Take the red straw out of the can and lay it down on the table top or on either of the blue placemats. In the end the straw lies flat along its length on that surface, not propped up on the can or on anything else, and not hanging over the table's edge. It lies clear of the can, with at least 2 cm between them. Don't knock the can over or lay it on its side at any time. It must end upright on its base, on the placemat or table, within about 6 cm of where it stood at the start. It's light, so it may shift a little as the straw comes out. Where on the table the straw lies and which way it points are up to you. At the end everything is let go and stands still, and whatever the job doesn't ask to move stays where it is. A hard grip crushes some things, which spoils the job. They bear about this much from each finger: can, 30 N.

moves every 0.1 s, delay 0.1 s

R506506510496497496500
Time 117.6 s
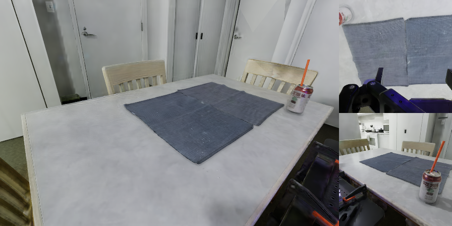C528 R587471377496598520416508446088e652419262

R513511521493493493500
R524521539487488486500
R533527554482484481500
R536533563478481477500
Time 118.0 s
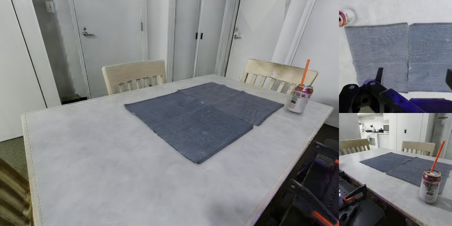C528 R593477383503599512422510438088e647415271

R536536567477480475500
R536538567476480474500
R535539565476479474500
R536540563476479474500
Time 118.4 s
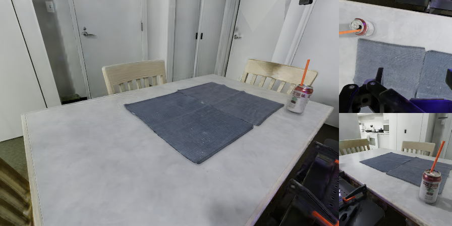C528 R603489398522597496436511424088e636409291

R537540561476479475500
R539542558476480475500
R541543555476480475500
R543546550476481475500
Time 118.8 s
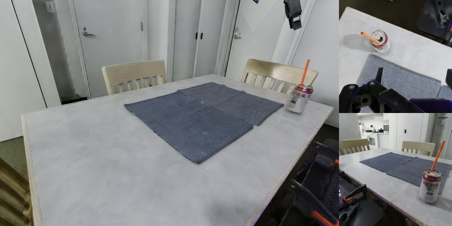C528 R615504413547586482457505410088e620412316

R544548545477481475500
R542545536478482477500
R540542527480484479500
R532530518484487484500
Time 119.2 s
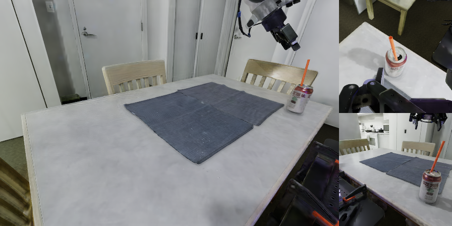C528 R628521424570568476475492404088e609422335

R525521512488490487500
R515507509492493493500
R507497508496496496500
R503492508498498499500
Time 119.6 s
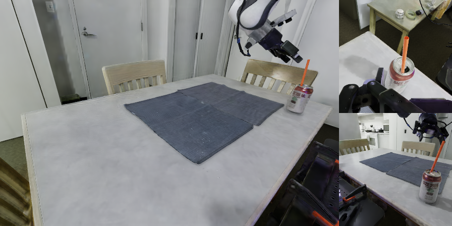C528 R635531425580555475482482403088e604429343

R502490508
R502490506
R502492505
R502493503
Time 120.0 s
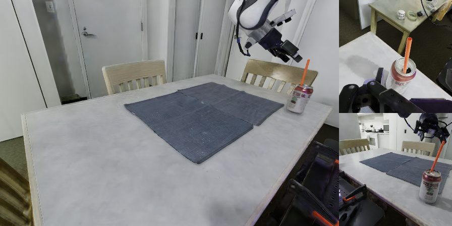C528 R635530427580555476484482403088e604430344

R502495501
R501497500
hold
hold
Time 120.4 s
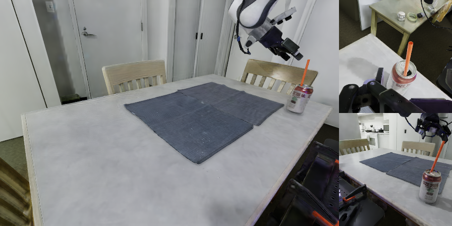C528 R636528427580555476484481403088e604430344

hold
hold
R513508497
R526515495
R526516494
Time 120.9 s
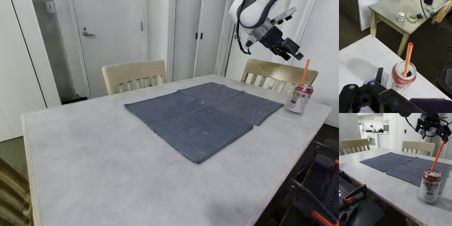C528 R637528427581554475483481403088e605430344

R529520494
R528522493
R522520494502498502487
R517518494502498502487
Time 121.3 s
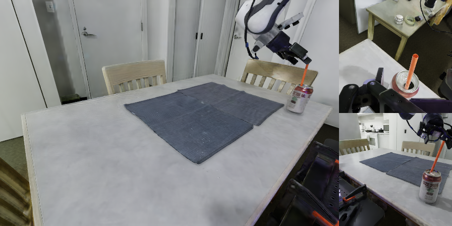C528 R646532426581552474482480404087e607430345

R510513495502498502474
R506510496503499502484
R503508497503499502460
R502508498503499502460
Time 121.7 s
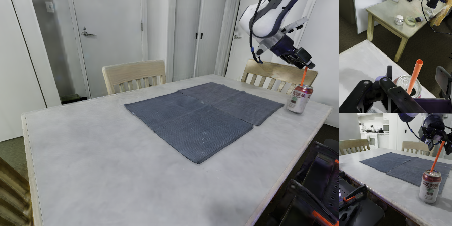C528 R650535425581552474483479404060e608430345

R502507498503499502460
R502507498503499502460
R501507498503499502465
R501507499503499502475
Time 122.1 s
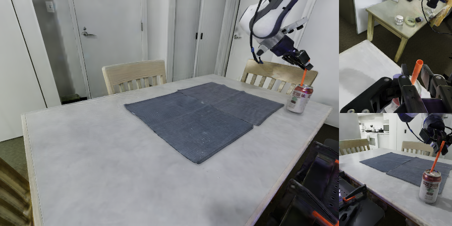C528 R650535424581552474483479404020e608430345

R501505498503500502486
R500503497503500501493
R499496498502500501493
R498490499502500501493
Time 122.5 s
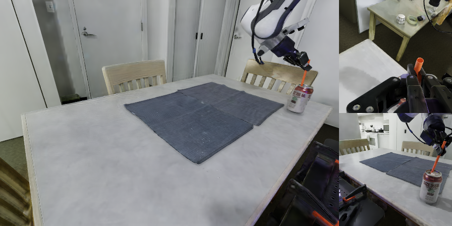C528 R651536425581553475484480403007e608429345

R498474501
R499458503
R499440506
R499428507
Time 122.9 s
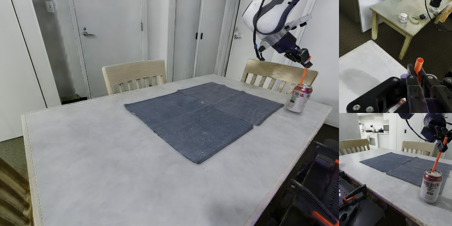C528 R650531426580555477484483403007e609427342

R499423509497500499493
R498423510496500499493
R497436508495500499493
R497447506495500498493
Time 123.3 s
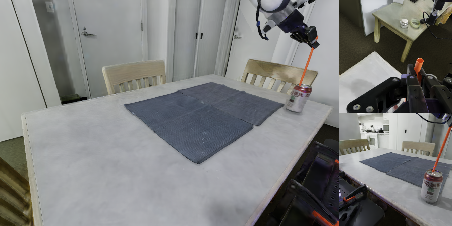C528 R651512429580556479484485402007e613422337

R497466503495501498493
R497479501495501498493
R497487499495501498493
R497489499495501498493
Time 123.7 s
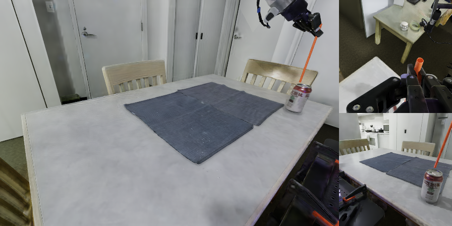C528 R651504430580557479484485402007e613421335

R497490499495501498493
R497490499495501498493
R497491500496500498493
R497495501497500499493
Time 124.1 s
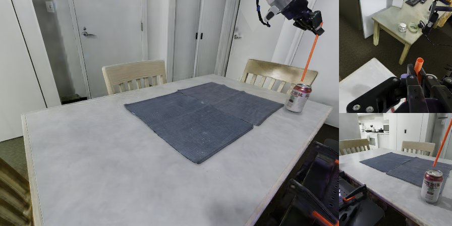C528 R651501430580555477484483403007e613421335

R498499501
hold
R501502500
hold
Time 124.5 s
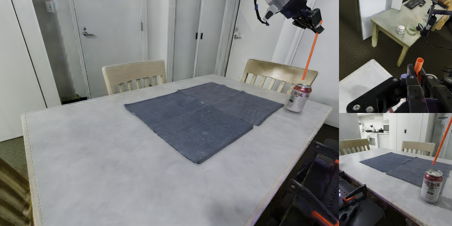C528 R650501430581554476484481403007e612421336

hold
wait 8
R488504501501501505493
R476508504503501510493
R465513507504501515493
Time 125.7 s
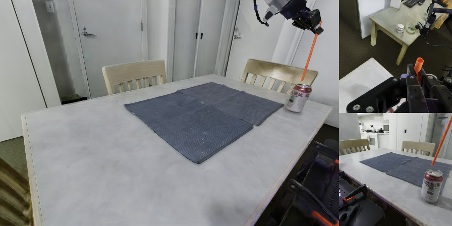C528 R649502430579556475483481403007e612422336

R458517511505501518493
R464517512505500516493
R465520513506500517493
R465524513506500518493
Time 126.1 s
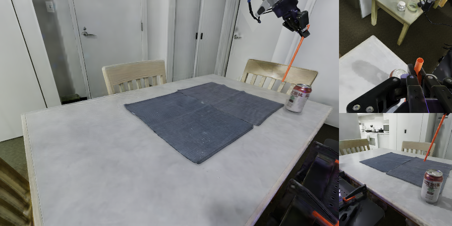C528 R637506431569569476484482403007e612422336

R470523512506501517493
R470525511506501517493
R469528511506501518493
R473526510505501516493
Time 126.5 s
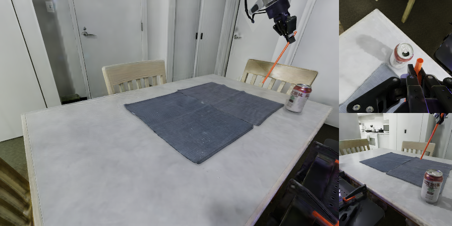C528 R627512434555581479486484402007e612422336

R473531509505501517493
R472536508506501518493
R476534507505501516493
R476537505505501517493
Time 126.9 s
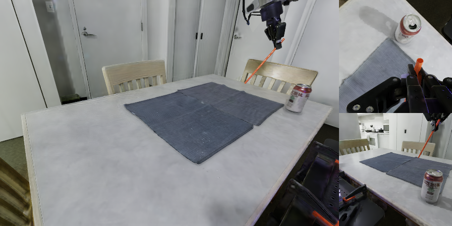C528 R617520437540590482486487402007e613422337

R475539505505501518493
R478536505505501516493
R479539505505501517493
R478542505506501518493
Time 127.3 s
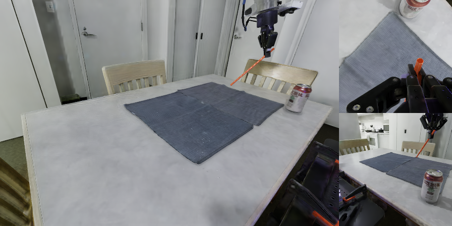C528 R609529439523596486487489402007e614422337

R482539504505501516493
R483542503505501516493
R482545504506501517493
R484541503505501515493
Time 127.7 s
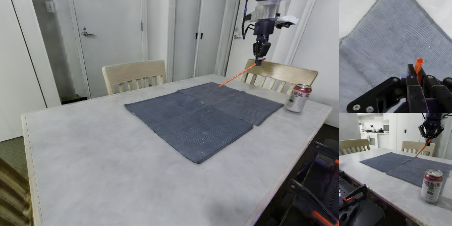C528 R602539440506599490487491401007e616423339

R486544502505501516493
R486546503506501517493
R489542503505501516493
R491545502505502516493
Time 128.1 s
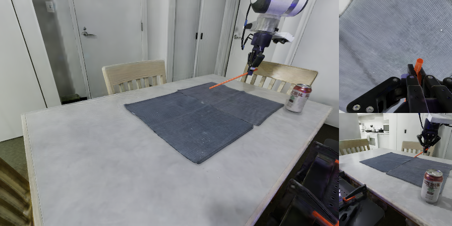C528 R596550441488599495487494401007e617425342

R491547502506502517493
R493543502505502515493
R495546501506502516493
R495548501506502518493
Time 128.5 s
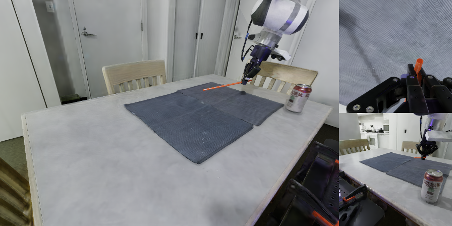C528 R593562442470596500486495401007e621429348

R498538501505501514493
R501536501505501513493
R501533502505502513493
R499529502505502511493
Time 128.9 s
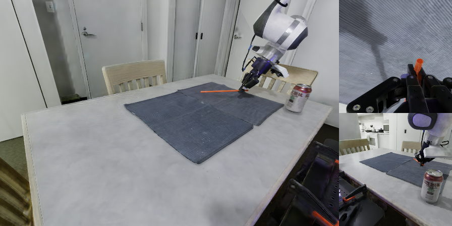C528 R591572442455589504485497401007e626434354

R500527502504501507493
R501522503503501503493
R500516504
R499511504
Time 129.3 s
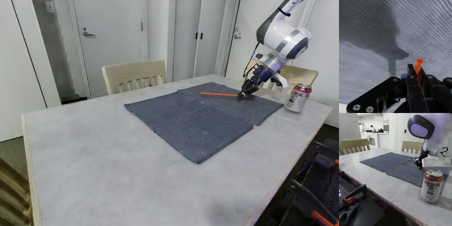C528 R591578442448585507484498401007e631438357

R500508504
R501506503501501500540
R502506502501501500540
R503502501501500500540
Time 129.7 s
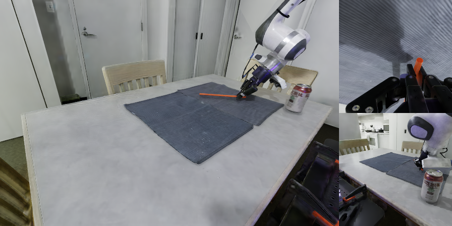C528 R591579442447585508484499401015e631439358

R503498500501500500540
R506481500500500500540
R508465499500500500540
R511444496500500500540
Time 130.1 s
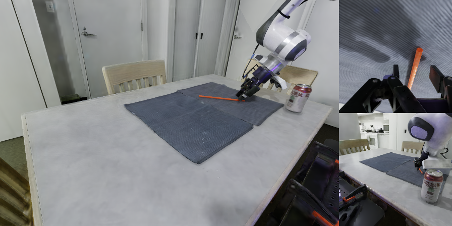C528 R592579443447585509484500401053e632438357

R514428491499499500530
R515429485497499499521
R516436480496499498511
R513459477495500498500
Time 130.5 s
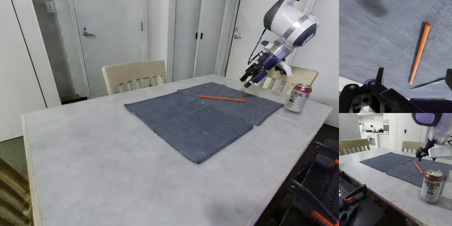C528 R595559448446583513484504401088e633431350

R509479476494500498500
R507493476494500497500
R506499478494499497500
R505499481494499497500
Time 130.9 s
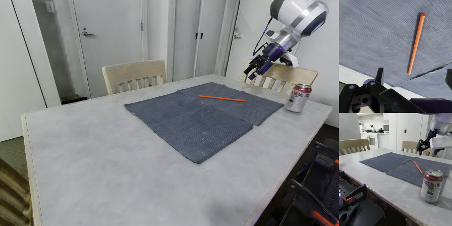C528 R596554446446583513483504401088e632426346

R505497483495500498500
R504495487496500498500
R502495491
R501496494
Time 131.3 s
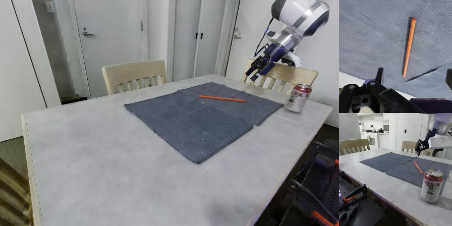C528 R597554443447584509484500401088e632426345

R499498498
hold
R499502501
R500502502
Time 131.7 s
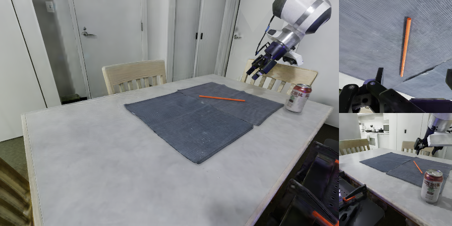C528 R597553441448585508484500401088e632424343

R500502502
R500502502
R500502502
R500502502
R500502502
R500502502
R500502502
R500502502
R500501502
R500501502
R500500503
R500500503
R500500503
R500500503
R500500502
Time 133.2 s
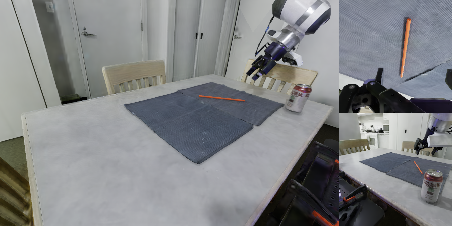C528 R597554441448585508484499401088e632425343

hold
hold
hold
hold
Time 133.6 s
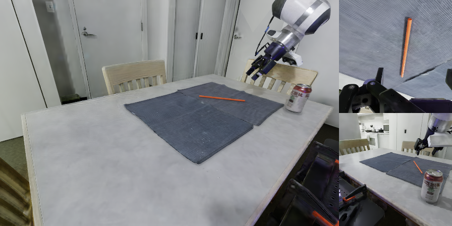C528 R597554442448585508484499401088e632425344

hold
hold
hold
hold
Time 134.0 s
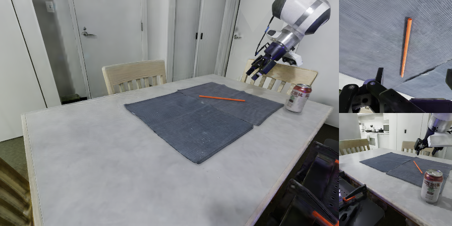C528 R597554442448585508484499401088e632425344

done
